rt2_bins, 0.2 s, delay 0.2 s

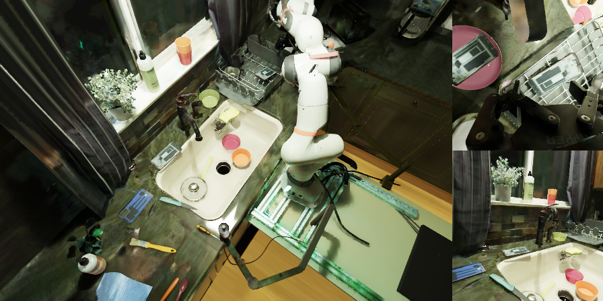R -529 -435 196, 23 -3 -97, 78 -60 20, 88. Camera 652 64 1182, -41 -32 -85, -62 79 0

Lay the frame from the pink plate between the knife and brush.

0 118 137 128 123 130 157 0
